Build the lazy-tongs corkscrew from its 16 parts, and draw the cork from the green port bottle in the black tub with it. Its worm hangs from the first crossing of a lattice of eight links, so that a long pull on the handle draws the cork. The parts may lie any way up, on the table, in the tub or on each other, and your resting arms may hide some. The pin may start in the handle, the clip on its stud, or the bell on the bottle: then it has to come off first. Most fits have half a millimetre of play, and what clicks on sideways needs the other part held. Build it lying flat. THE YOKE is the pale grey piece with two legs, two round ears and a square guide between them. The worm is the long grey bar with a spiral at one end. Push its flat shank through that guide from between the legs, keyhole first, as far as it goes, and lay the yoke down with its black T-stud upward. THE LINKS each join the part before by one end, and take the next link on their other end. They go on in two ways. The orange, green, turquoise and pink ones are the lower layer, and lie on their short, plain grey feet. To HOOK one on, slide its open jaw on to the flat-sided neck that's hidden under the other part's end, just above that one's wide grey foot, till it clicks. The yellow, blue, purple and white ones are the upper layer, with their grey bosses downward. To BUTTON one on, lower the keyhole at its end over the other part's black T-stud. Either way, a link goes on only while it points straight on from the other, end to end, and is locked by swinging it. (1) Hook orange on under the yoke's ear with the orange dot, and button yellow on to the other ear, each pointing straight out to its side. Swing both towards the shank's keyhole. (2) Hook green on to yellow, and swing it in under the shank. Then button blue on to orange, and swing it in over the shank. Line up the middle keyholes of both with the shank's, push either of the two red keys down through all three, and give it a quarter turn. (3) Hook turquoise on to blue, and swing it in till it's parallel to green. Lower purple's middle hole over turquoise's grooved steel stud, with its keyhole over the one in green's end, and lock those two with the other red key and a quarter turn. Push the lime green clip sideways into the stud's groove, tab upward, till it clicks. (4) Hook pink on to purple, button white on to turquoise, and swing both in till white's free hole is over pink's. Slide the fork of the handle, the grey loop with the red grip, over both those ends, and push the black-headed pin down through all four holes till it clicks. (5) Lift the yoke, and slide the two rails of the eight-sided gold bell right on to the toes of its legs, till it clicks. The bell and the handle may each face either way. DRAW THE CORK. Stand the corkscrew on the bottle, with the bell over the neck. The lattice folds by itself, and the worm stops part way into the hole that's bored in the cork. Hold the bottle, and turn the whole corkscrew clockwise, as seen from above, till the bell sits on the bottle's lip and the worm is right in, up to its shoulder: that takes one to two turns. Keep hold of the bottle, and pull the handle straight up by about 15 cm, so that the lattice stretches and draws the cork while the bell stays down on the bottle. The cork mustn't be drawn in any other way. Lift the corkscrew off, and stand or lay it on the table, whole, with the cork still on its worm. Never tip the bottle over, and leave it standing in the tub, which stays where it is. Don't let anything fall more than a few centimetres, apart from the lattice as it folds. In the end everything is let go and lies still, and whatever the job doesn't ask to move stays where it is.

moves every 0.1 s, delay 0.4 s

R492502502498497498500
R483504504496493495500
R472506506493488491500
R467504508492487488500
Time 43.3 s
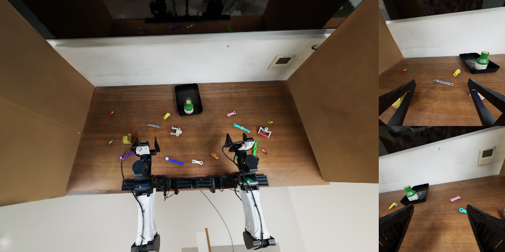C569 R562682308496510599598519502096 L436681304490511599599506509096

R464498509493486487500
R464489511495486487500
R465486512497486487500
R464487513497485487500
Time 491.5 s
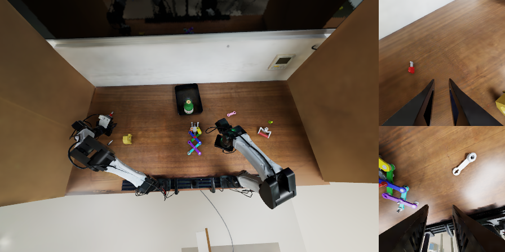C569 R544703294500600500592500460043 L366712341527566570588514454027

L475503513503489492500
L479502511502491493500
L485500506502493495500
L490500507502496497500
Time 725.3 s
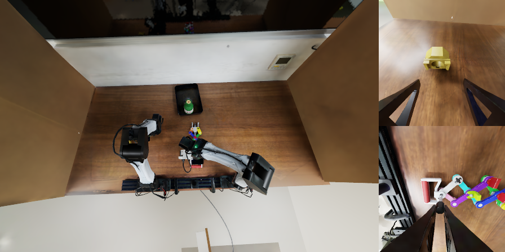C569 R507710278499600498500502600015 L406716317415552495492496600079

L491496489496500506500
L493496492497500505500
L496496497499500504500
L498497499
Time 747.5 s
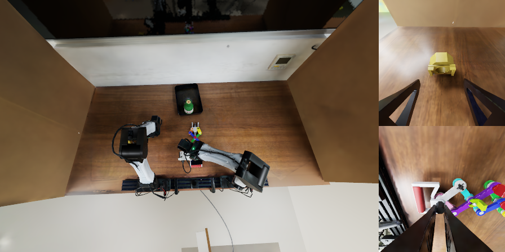C569 R506716279502600503495497600015 L403715314412547493492500600080

R504507498
R505507497
R505507497
R505506497
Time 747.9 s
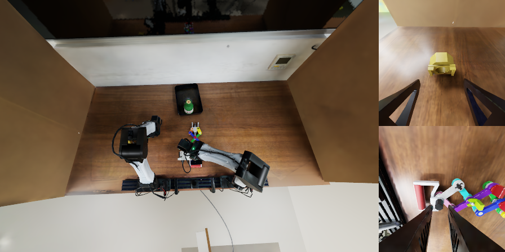C569 R506716279501600503495497600028 L403715314412547493492500600080

R503505498
R502504498
R501503499
hold
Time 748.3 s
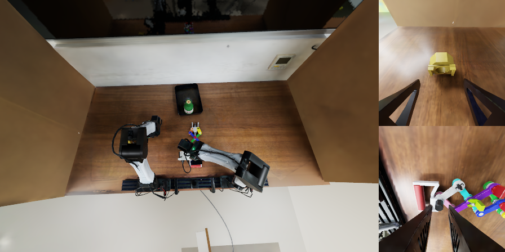C569 R506716279501600503495497600029 L403715314412547493492500600080

hold
hold
R500497500 L492503500
R500493500 L485507499500500498500
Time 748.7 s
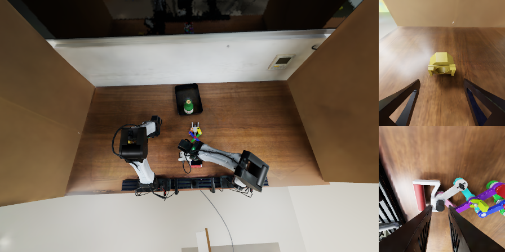C569 R507717279502600502495498600029 L403715314412547493492500600080

R500490500 L477511494498500498500
R499487501 L476512491495501498500
R497487502 L484508493493502498500
R494479503501500503500 L489505495493503498500
R493474504502500504500 L492505497495502499500
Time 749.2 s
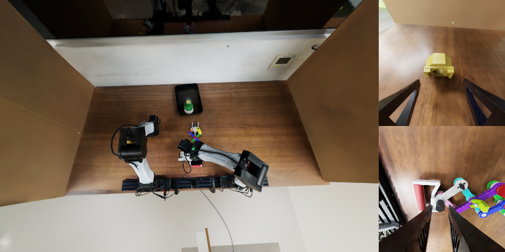C569 R507717279503600502495498600029 L400717315412547495491494599080

R490470505503500505500 L493506496496502499500
R489473506503500506500 L496505496496501499500
R490475506503500506500 L498505496496501498500
R491476505503500505500 L498504497497501498500
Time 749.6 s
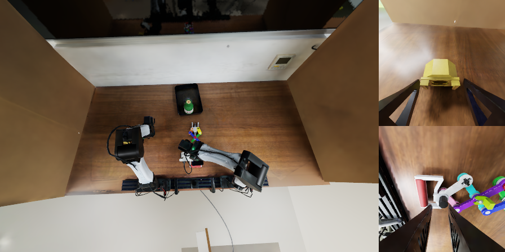C569 R509717277506600500495500600029 L394719314412548494491496599080

R491475504503500505500 L498504497497501499500
R490474505503500506500 L499505497497501499500
R491475505503500505500 L499505496497501499500
R491475505503500505500 L499505496
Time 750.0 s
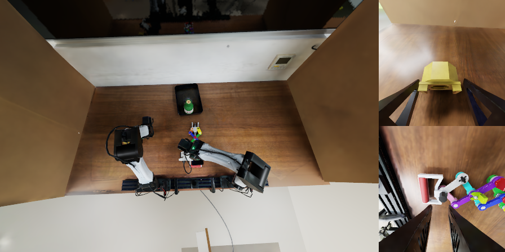C569 R509713278506600500495500600029 L393720314412548494491497600080

R491478505503500505500 L499505496
R492481505503500505500 L500504496
R492483505503500505500 L500504496
R493483505503500505500 L500504497
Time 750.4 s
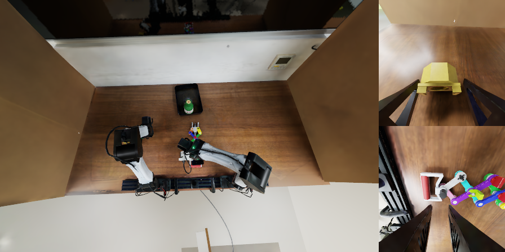C569 R509710278506600500495500600029 L392720314412548494492498600080

R493483505503500505500 L500503499
R493483505503500505500 L500502499
R493486504502500504500 L500502499
R496492502 L500502499
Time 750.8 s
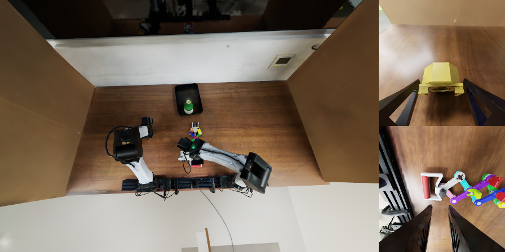C569 R508709278506600500495500600029 L392720313412548493492499600080

R499498501
hold
L500501500500500500460
L500501500500500500460
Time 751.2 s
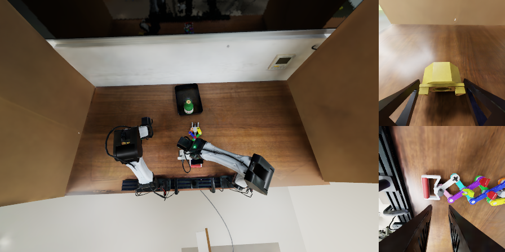C569 R506705279502600503495497600029 L392720313413548493492500600080

L500501500500500500460
L500501500500500500460
L500501500500500500460
hold
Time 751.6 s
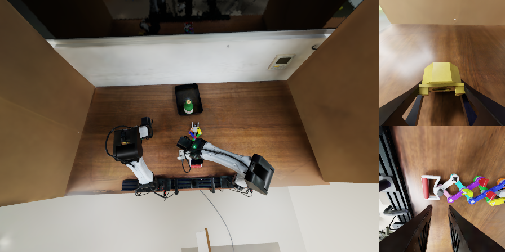C569 R506705279502600503495497600029 L392720313413548493492499600060

L500493500
L500485499
L500471500
L500457502
R500499503503503503500 L499447508506500501490
R500498507507506505500 L497444513509500502490
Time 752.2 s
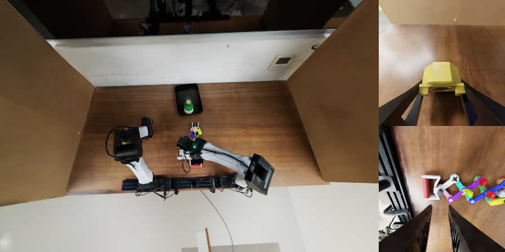C569 R506705279502600503495497600029 L392720313413548493492500600061

R502496512511510508500 L508456518509500498490
R506498515514514509500 L521468519508500492490
R511501515515517507500 L533476522510500487490
R512502515515518506500 L542479525513499483490
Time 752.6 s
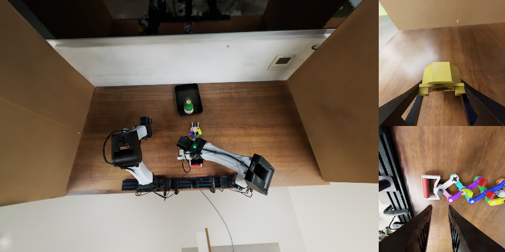C569 R506704279500600504495496600029 L393713309414550490493507599061

R512504512511515504500 L535481523514498485490
R512505513511515504500 L537481522514497484490
R511505515512516506500 L540481520512497482490
R511505512511514504500 L536481520512498484490
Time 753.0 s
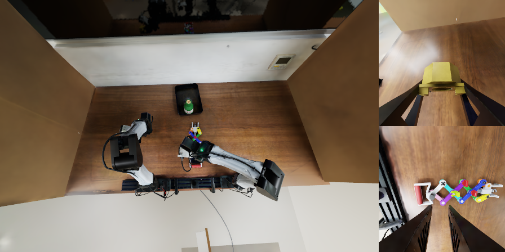C569 R504701284487597519506482598029 L399707311419558487494514599061

R512504513511515504500 L539482521512498483490
R511503515513516506500 L543481518509498481490
R511504512511514505500 L538480518509498483490
R512504511511515505500 L541482518509498482490
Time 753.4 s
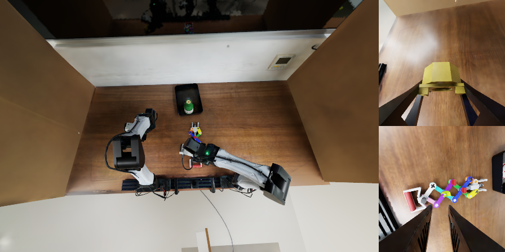C569 R504700288481593532520471594029 L410706314431571488495512599061

R510504512513515506500 L544483516507498480490
R510505510511514505500 L540484515507498482490
R512504511511515505500 L542485516507498481490
R511503513513516506500 L545486514505498480490
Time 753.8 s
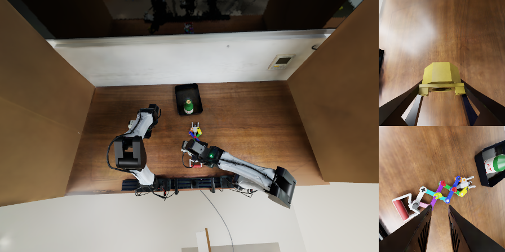C569 R505698293478586546533463587029 L421704317444582489496511599061

R511503511511514505500 L541487514504499482490
R513503512512514505500 L544488514503499481490
R512502513513515507500 L547488512502499479490
R512504510511514506500 L542488512503499482490
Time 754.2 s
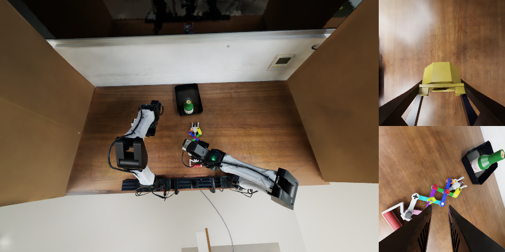C569 R505696297476578558546456577029 L431701320460591490497510599061

R513504510511515506540 L545487512503498480490
R513503512513516507540 L548486512502498479490
R513504510511514505528 L543486510502499481490
R515506510511515504510 L546486510502499480490
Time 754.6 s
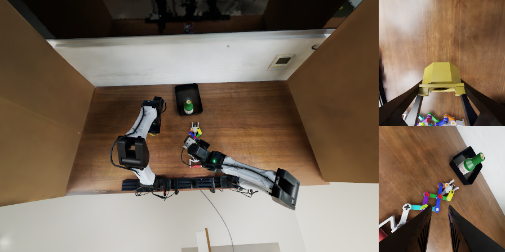C569 R505695301477568570558452566029 L443700323477597490500510600061

R514507512512516506505 L549485510502499478490
R514509509510514504500 L544485510502499481490
R516511509510515503500 L547484510501499479490
R515509510512515505500 L550483511501499478490
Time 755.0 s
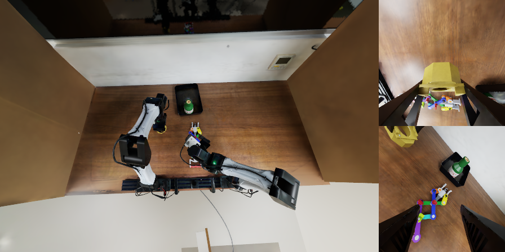C569 R505692305478556580569451553076 L454698325494599490501510600061

R515510508510514503500 L545483509501499480490
R518511508509515502500 L548482509501499479490
R517508510511516505500 L551481511501498477490
R517509508509514504500 L545482510501498479490
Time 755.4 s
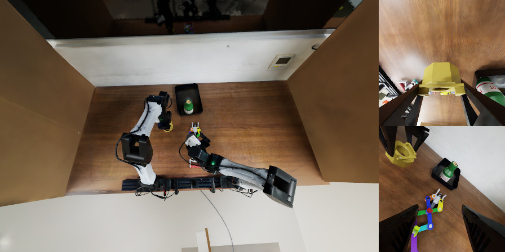C569 R505690310483543589580453538078 L465697328511599490504510599061

R519512507509515502500 L548481510501499478490
R519510509511516504500 L551479510501499476490
R519511507509514502500 L547479510501499479490
R521514507507514499500 L549478508500500478490
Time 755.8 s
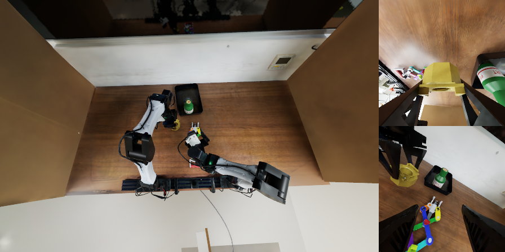C569 R505688314489530595587457523078 L476696329529595489505510599061

R519511508507514499500 L550477509500500477490
R519512507506513498500 L546477509500500478490
R518513509503511496500 L543477506499500480490
R517512511502508496500 L538477505499499482490
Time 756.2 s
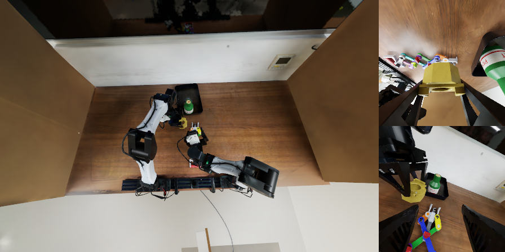C569 R505686317497517599594466509078 L487695332545589489507509599061

R514510512501506496500 L535477505499499483490
R511510510500505496500 L531477503499500485490
R507509508500503497500 L527479502499500487490
R504506505 L524479502499500488490
